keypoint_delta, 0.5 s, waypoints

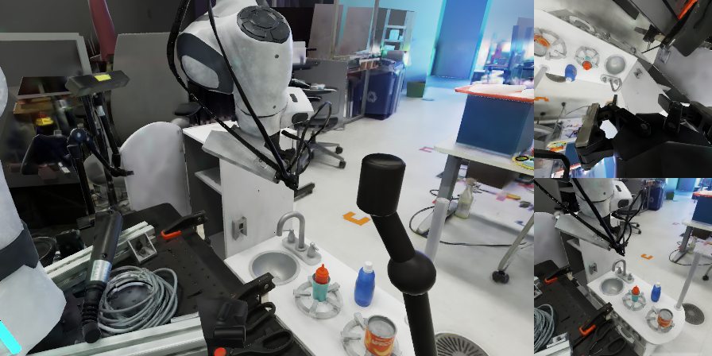R -15 278 630, -3 85 53, -90 -26 36, 87. Camera 677, 0 42 91, 100 0 0

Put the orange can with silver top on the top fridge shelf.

R648663383517454561516465537
